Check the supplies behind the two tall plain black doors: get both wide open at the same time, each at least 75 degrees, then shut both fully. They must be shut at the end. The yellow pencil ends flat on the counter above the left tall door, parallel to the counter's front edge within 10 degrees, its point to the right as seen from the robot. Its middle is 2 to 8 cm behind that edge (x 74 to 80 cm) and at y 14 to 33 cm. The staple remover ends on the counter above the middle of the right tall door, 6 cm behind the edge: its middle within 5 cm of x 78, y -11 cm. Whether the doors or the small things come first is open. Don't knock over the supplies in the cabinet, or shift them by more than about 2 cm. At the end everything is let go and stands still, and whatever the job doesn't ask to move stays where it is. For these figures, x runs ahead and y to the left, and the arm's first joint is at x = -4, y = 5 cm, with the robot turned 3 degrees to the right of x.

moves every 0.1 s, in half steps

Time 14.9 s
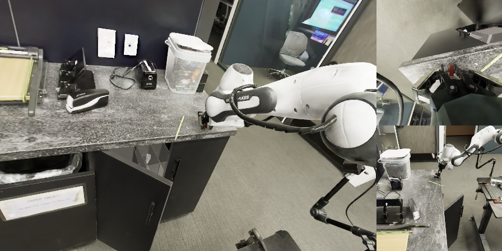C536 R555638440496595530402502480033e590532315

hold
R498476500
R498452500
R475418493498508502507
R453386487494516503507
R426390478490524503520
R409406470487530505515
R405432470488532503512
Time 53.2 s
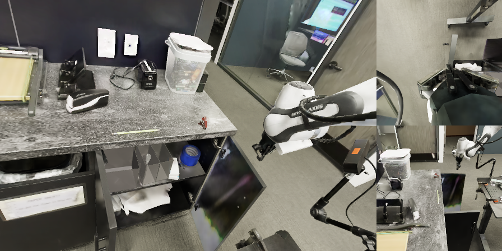C536 R612636403512599508409514460001e610508298

R554536524494498501499
R544562525494498501499
R535572526
R520586522
R504594519
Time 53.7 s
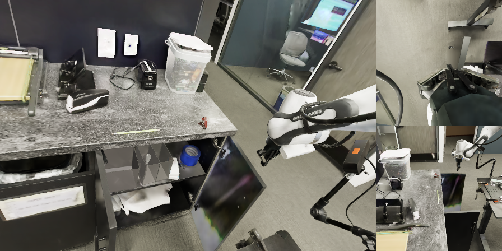C536 R618644403510599504409511460001e614513302

R494590517
R467562510504496496499
R445534504504496496499
R426510498507498495499
R442498500507500495499
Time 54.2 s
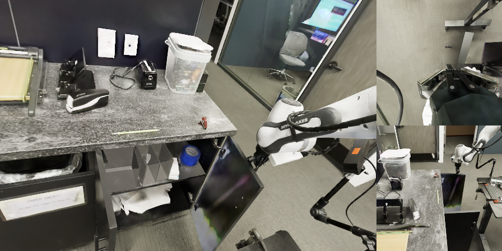C536 R610654402508600502410508458001e612518307

R430498494512502497499
R423496490518502500499
R413496483522502502499
R405496484530500505499
R401496487535500508499
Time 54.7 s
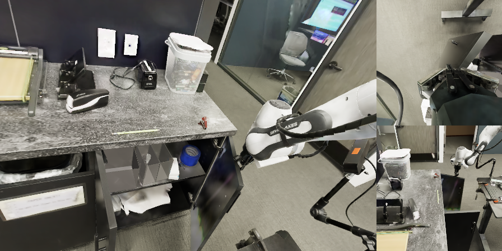C536 R595655403505599512409509459001e607517306

R413496489533500508499
R414496495535500510499
R413494503537500510499
R423494506535500510499
R418496513535500514499
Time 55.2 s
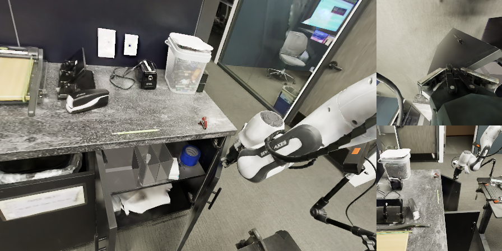C536 R579655404498595532409511461001e599516306

R413498523536498516499
R421500526535498516499
R422506532535496516499
R421508538535496514499
R425508544533498514499
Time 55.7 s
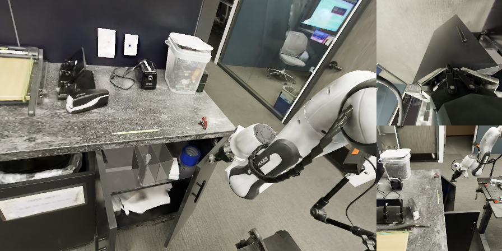C536 R566655409490586550408511462001e586521308

R426510550531498513499
R427508559529498513499
R431508565529498511499
R436506568527498511499
R440506568525496511499
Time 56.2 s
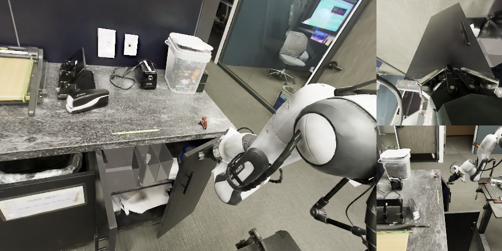C536 R556657416485577561407511464001e576530310

R450502557519496508499
R452500555517496508499
R456500552513498505499
R463498544512498505499
R468498539510498505499
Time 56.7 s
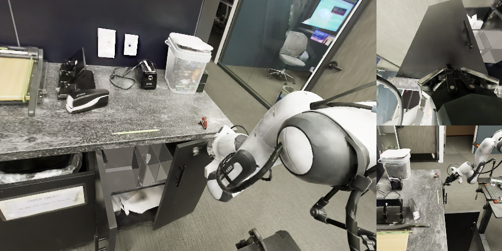C536 R551657423483573566408511463001e573537312

R470498535508498505499
R477500526506498505499
R478502522
R480504520
R482506516
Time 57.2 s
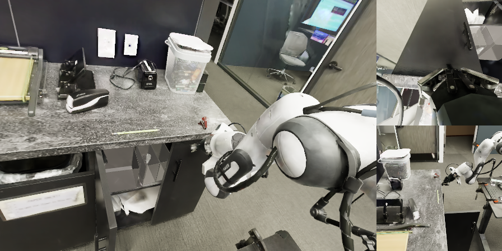C536 R549656427482572567408511463001e573539313

R482506518
R482506520
R484506516
R487506513
R489506507
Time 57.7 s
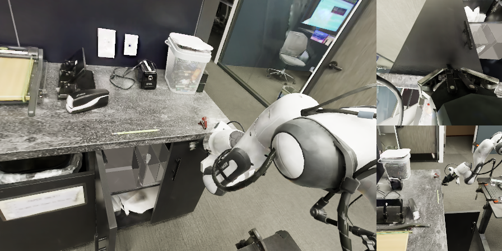C536 R548656429482571568408511464001e573540313

R489508505
R489506505
R489502505
R491498505
R493496505
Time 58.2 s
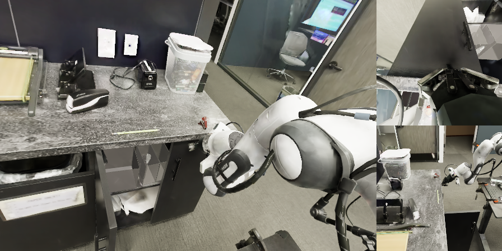C536 R547658429481572567408510463001e573541314

R493496505
R493496505
R493496505
R493496505
R493496505
R493496505
R493496505
R499478490500500500499
R503462474496500500499
R495438435486498497499
R489416396474498495499
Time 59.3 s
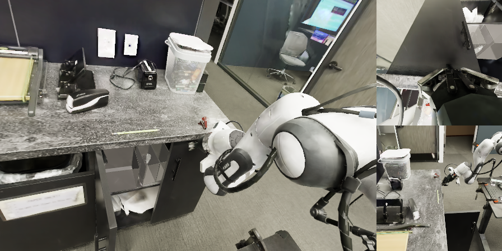C536 R545655428480573566408509462001e574538313

R477420377468500495499
R468434366466500494499
R463454361466500494499
R474474383472500497499
R476484385474498497499
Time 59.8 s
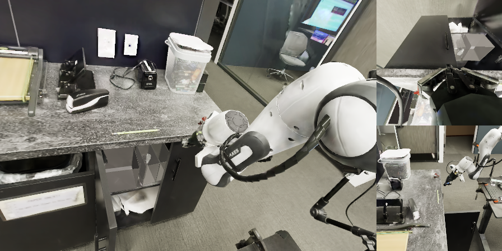C536 R536645414481582554408505460001e576522305

R476486387474498497499
R470486384472498495499
R479484399476500495499
R475482397476500495499
R473482393474500495499
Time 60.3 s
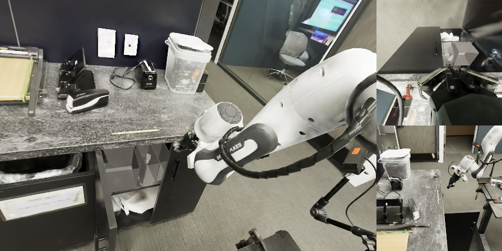C536 R527644402481588543409500459001e578515301

R468482384470498495499
R479484399476500495499
R477484397476500497499
R475486393474500497499
R468488384470498497499
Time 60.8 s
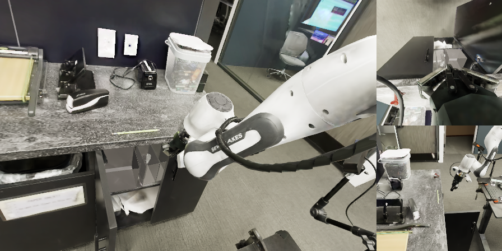C536 R517641390481593531409495459001e580511298

R479488399476498495499
R477488399476496495499
R475490395477494493499
R468490386474494495499
R479490401478494496499
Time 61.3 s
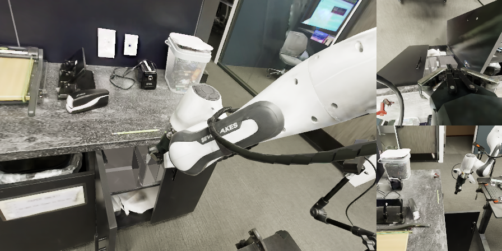C536 R507639377481596518409490460001e580508295

R474490403478494496499
R470492404479494494499
R461494399479494494499
R469494414483494494499
R461496417485496494499
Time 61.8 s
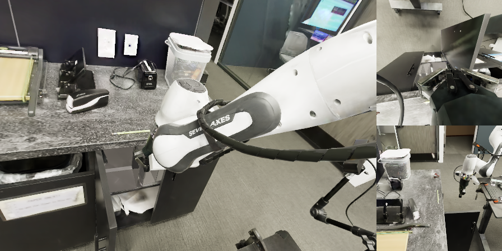C536 R498637366482598508410487459001e579507293

R454498419485496494499
R443498413483498492499
R452500424487500495499
R446506426487500495499
R441512427488500495499
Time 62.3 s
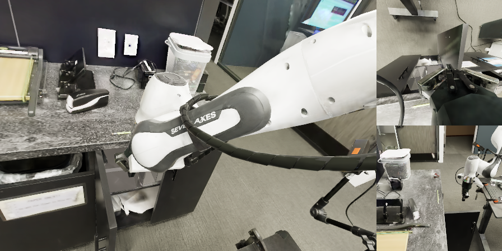C536 R488635357483599504410486458001e575507292

R432516426487500493499
R443516435489500493499
R439518435489500493499
R436518437491500493499
R431518434491500493499
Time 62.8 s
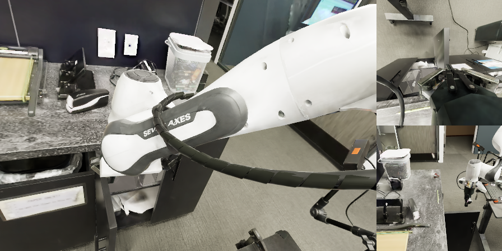C536 R474635348485599499410486459001e568510292

R446518442493498493499
R449538446493498491499
R453556449493498491499
R457566453495498491499
R476586463495498491499
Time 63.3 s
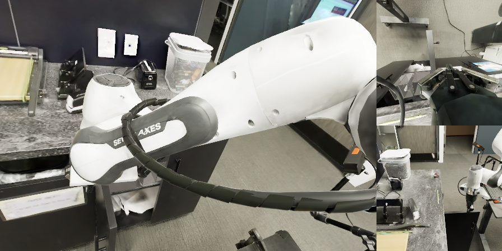C536 R462640341486599496410485460001e562516293

R497600475497498492499
R511606487499498494499
R540580504
R563550515
R582522521
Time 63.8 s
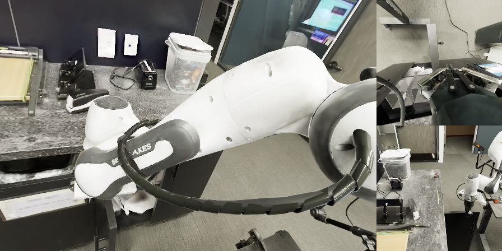C536 R465653343488599495409486461001e559523297

R573506512
R581502511504494496499
R595500514506492497499
R607500520508492497499
R597500513508492497499
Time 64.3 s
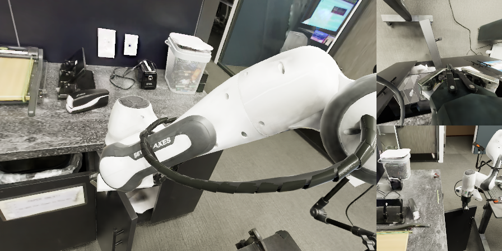C536 R474654350486599496408486462001e563522299

R598500523516494500499
R597500529524494505499
R597500531527494509499
R596500539531494509499
R596500545535496510499
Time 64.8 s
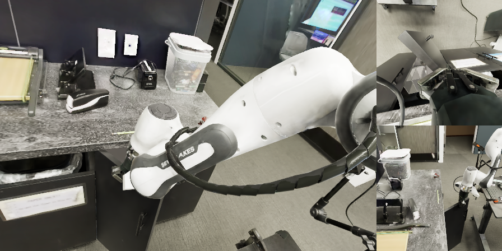C536 R486654364479597513409486460001e568519300

R588500540531496507499
R580500543533498508499
R567498548535500508499
R554498542531502507499
R543500549531502509499
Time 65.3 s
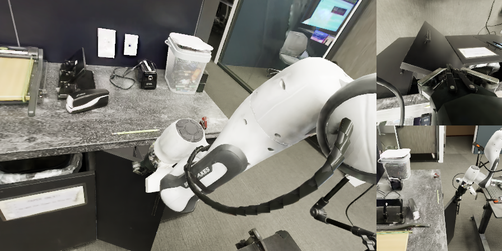C536 R497655378472590534410488457001e565520299

R534504556533502512499
R528508561533502512499
R523510565531502511499
R513510570527502511499
R506508573527504511499
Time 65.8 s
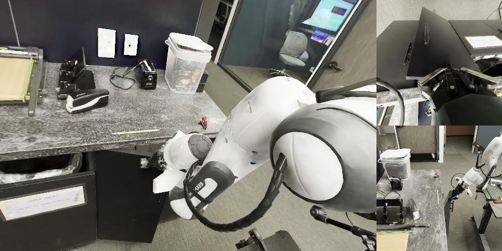C536 R500656390465580549411489455001e557528299

R502508577525504509499
R500506576523504507499
R501502563520502504499
R501498561516502502499
R500498552514500500499
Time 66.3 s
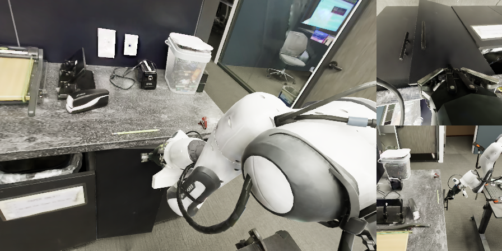C536 R498657400463573557411489456001e554537301

R501496544512500499499
R502496538508500499499
R505498533506502499499
R508500523
R508502517
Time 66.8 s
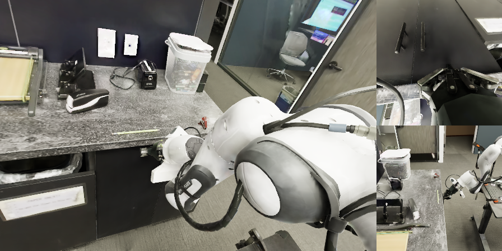C536 R497656407462571559411490455001e554541303

R508504515
R509504511
R507504513
R507504513
R505502511
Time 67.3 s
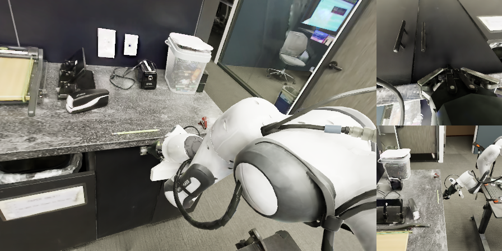C536 R496657409462571560411490456001e554542304

R507500511
R507498511
R507498511
R507498511
R507498511
R507498511
R507498511
R507498511
R507498511
R507498511
R507498511
R507498511
R507498511
R512486499
R519474490
R531442469499500494518
R544412450495500491518
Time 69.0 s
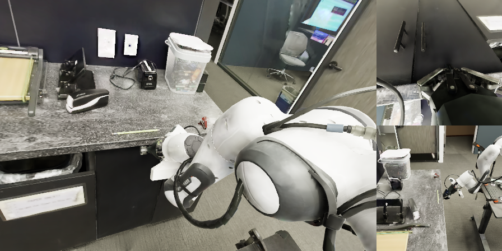C536 R496655408462571559411489456007e556540303

R551384437487500487540
R556368426480498482540
R550370433479500486540
R542374442481500490540
R540416448487500491540
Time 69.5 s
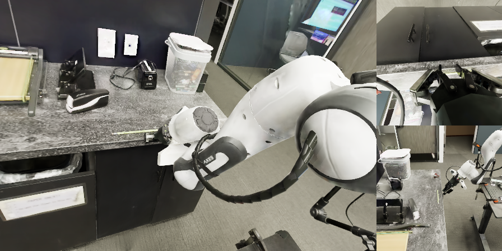C536 R500639404467577554410491457045e564522300

R534464445489498491539
R526498446491498493531
R520512450493496493522
R519512458494496495514
R520506462494498495506
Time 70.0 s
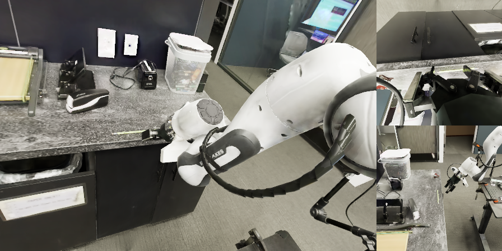C536 R502634401468580551410491458084e569516298

R520502468496498496500
R517500474
R512500481
R507502489
R502504496
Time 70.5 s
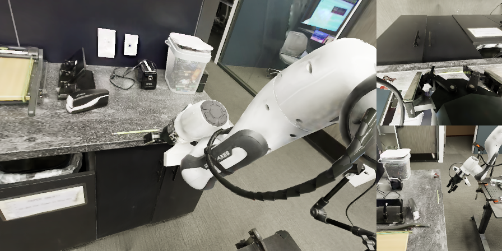C536 R505634397469581550410492457084e570514296

R500504502
R497504506
R497502506
R495502506
R495504506
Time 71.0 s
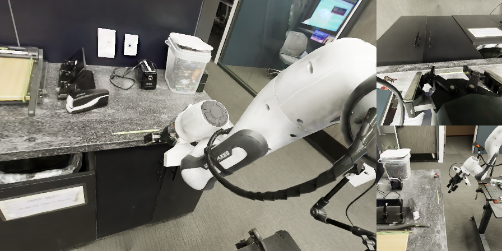C536 R505634397469581550410492457084e570514296

R497504506
R499504506
R499504506
R499504506
R497504506
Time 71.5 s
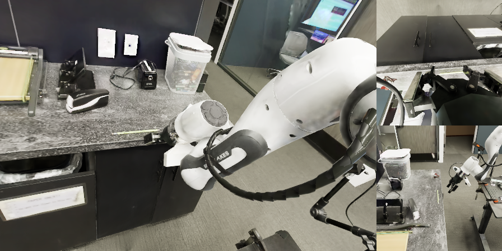C536 R505634397469581550410492457084e569514296

R497504506
R497502506
R498502504
hold
hold
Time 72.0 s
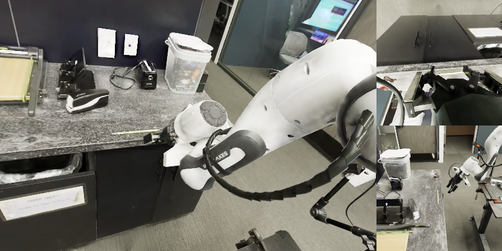C536 R505634398469581550410493457084e569514296

hold
hold
hold
hold
hold
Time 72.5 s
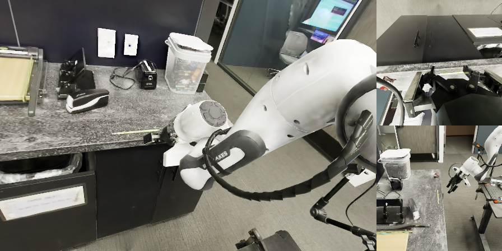C536 R505634398469581550410493457084e569514296

hold
hold
hold
hold
hold
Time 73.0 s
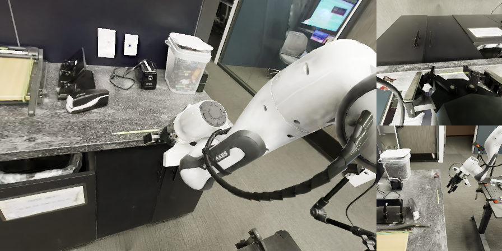C536 R505634398469581550410493457084e569514296

hold
hold
hold
hold
hold
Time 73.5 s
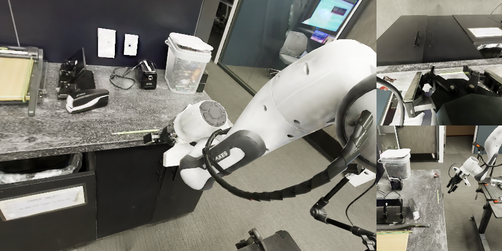C536 R505634398469581550410493457084e569514296

done
